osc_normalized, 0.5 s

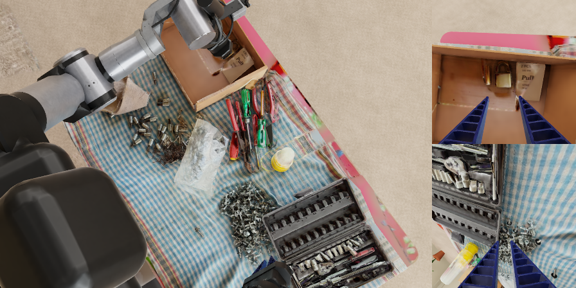R 306 -225 80, 41 21 -89, -91 0 -42, 20. L 506 316 85, 37 2 -93, 9 -100 1, 48. Camera 221 -117 1274, 11 17 -98, 85 -53 0

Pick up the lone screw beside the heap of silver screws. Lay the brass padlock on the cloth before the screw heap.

[0.000, -0.006, -0.087, 0.056, 0.091, -0.132, 0.63, -0.004, -0.002, -0.060, 0.006, 0.029, 0.027, 0.08]
